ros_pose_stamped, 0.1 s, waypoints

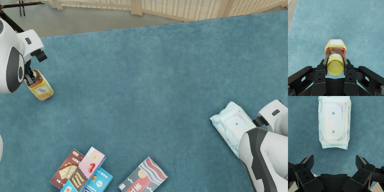R 383 -424 173, 0 0 -100, 48 -88 0, 85. L 679 283 195, 0 0 -100, -90 -43 0, 29. Camera 241 -27 1341, 27 -3 -96, -12 -99 0
right_pose: {position: {x: 0.3829, y: -0.4244, z: 0.1727}, orientation: {x: -0.968, y: -0.250, z: 0.002, w: 0.001}}
right_gripper: {position: 0.0850}
left_pose: {position: {x: 0.6791, y: 0.2830, z: 0.1954}, orientation: {x: 0.847, y: -0.532, z: 0.001, w: 0.001}}
left_gripper: {position: 0.0286}

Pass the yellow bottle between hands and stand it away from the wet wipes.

right_pose: {position: {x: 0.3723, y: -0.4281, z: 0.1623}, orientation: {x: -0.969, y: -0.247, z: 0.003, w: 0.002}}
right_gripper: {position: 0.0650}
left_pose: {position: {x: 0.6794, y: 0.2837, z: 0.1963}, orientation: {x: 0.846, y: -0.534, z: 0.001, w: 0.001}}
left_gripper: {position: 0.0685}
